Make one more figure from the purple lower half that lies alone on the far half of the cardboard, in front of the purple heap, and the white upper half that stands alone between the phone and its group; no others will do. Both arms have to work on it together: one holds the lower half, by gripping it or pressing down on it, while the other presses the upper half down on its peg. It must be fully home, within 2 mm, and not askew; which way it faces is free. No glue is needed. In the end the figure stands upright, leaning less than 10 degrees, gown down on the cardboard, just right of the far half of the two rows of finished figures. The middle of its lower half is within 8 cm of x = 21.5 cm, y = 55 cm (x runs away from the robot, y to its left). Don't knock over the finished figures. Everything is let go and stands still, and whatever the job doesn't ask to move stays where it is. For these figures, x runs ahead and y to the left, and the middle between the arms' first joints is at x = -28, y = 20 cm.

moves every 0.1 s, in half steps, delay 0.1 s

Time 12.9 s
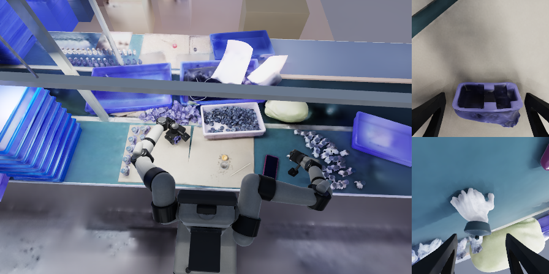C562 R637811391498576565411469534050e609718303 L456820421502599485440489421083e431732350

R505518488
R504510498
R502508502
R502508502
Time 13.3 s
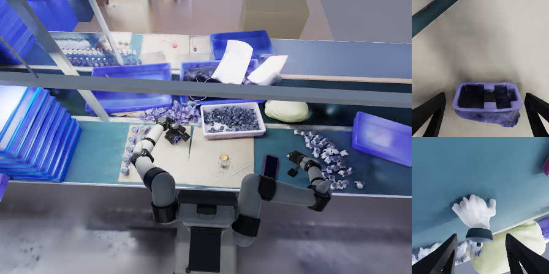C562 R637813390498577564411469534050e609720303 L456820421502599485440489421083e431732350

R504508502
R502508502
R502508502
R502508502
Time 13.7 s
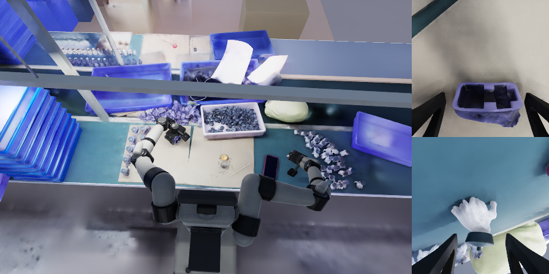C562 R637814391498577564411469534050e609721304 L456820421502599485440489421083e431732350

R502508502
R502508502e504516494
R502508504e504518492
R498514494
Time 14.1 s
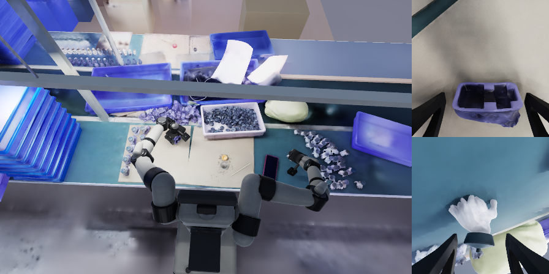C562 R637814392498577564412469535050e609723304 L456820421502599485440489421083e431732350

R501514488
R504504496
R504500498
R504500498
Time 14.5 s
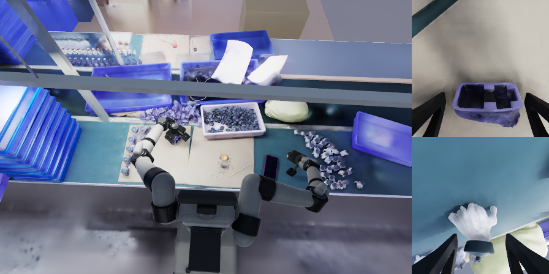C562 R636816392498577564412469535050e609725303 L456820421502599485440489421083e431732350

R504500498
hold
hold
hold
